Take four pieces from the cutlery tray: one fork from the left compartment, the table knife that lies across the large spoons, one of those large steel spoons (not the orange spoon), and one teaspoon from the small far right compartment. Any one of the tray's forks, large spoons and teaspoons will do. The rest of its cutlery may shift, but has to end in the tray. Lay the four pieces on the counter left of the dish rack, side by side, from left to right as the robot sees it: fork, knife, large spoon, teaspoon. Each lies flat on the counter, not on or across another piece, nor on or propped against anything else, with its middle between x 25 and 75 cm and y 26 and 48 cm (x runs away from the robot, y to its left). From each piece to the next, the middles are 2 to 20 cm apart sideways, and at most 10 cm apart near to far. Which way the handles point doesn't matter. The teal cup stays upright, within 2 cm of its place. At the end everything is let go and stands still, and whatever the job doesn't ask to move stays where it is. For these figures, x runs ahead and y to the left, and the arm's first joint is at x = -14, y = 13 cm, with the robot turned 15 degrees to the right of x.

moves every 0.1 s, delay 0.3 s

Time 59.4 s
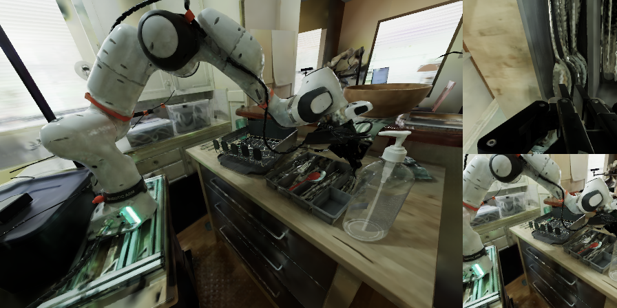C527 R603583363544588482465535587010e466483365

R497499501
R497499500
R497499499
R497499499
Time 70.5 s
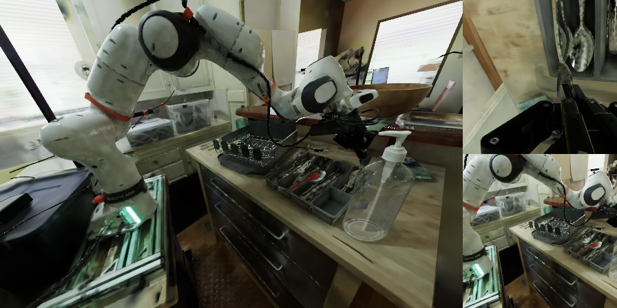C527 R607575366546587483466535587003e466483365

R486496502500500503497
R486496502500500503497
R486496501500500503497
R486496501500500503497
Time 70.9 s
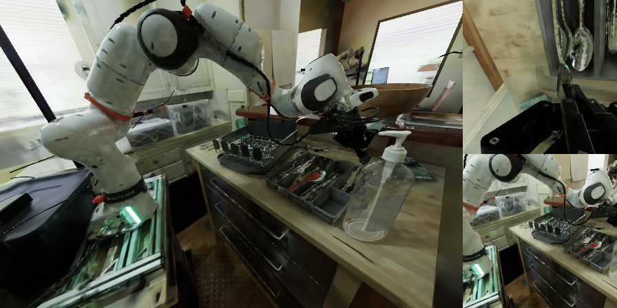C527 R607574366546587483466535587003e466482365

R487496501
R490496501
R494498501
R497500500
hold
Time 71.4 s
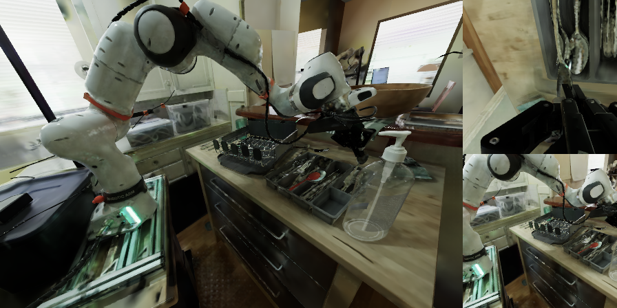C527 R605573366544588483465535587003e465481365

R502502499
R503501499
R504500499
R504500499
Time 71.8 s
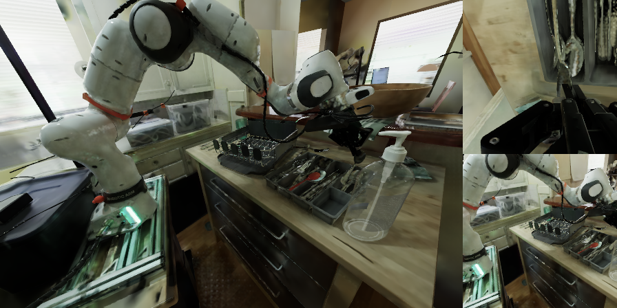C527 R603573366543589483465534587003e463479365

R504500500
R504500500
R504500499
R504500500
R504500500
R504500500
R503501500
R503502500
R502502500
R502502500
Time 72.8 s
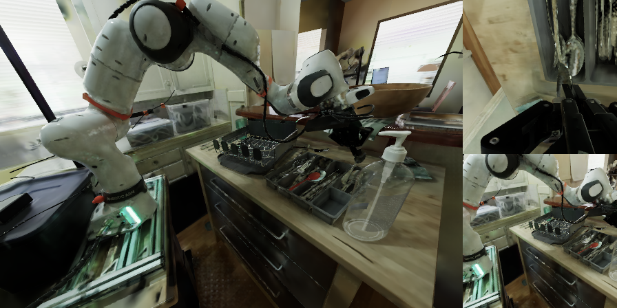C527 R603573366543588483465534587003e464479365

hold
hold
hold
hold
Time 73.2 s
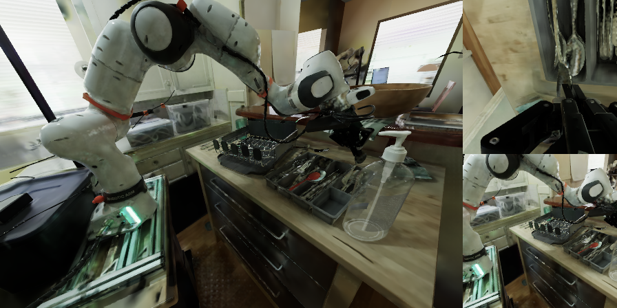C527 R603573366543588483465534587003e464480365

hold
R493491500
R488483499
R473468502499500501497
R459454505499500502497
R438448518498501504497
R420446530497501506497
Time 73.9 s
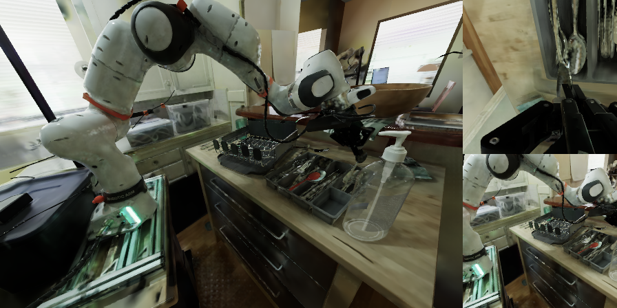C527 R604572366544588483465535587003e463478365

R410459547496502506497
R406473556496503506497
R408487561496504505497
R412496560496504505497
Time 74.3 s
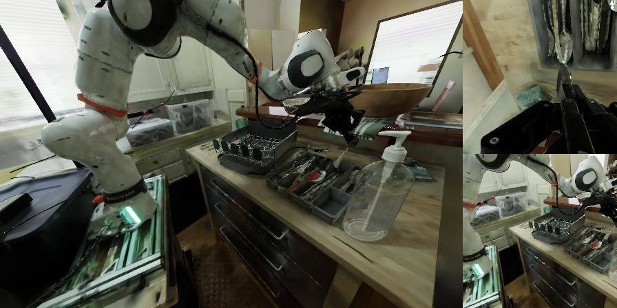C527 R594558373543589483463535586003e454468366

R416499559496504504497
R420499558496504503497
R422497557496504503497
R424496557496505502497
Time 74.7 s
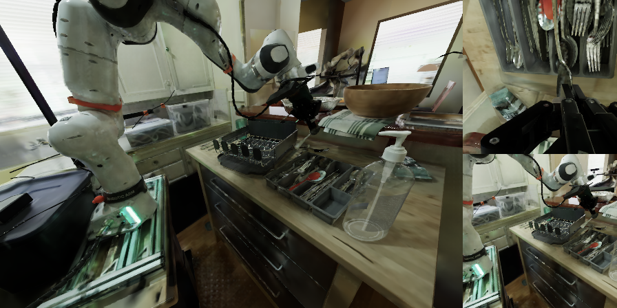C527 R572553395538590480462535585003e440458371

R426495556496505502497
R428495556495505502497
R430495555495504501497
R432495556495504501497
